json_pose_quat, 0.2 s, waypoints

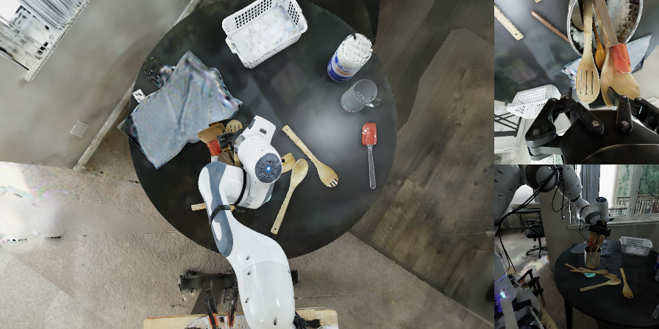R 768 -28 255, 42 24 -88, -27 95 13, 70. Camera 578 -54 1390, 7 -1 -100, -5 -100 0
{"arm": {"position": [0.768, -0.028, 0.255], "rotation": [0.230, -0.117, 0.961, 0.096], "gripper": 0.070}}

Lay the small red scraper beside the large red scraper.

{"arm": {"position": [0.758, -0.030, 0.259], "rotation": [0.233, -0.121, 0.960, 0.094]}}
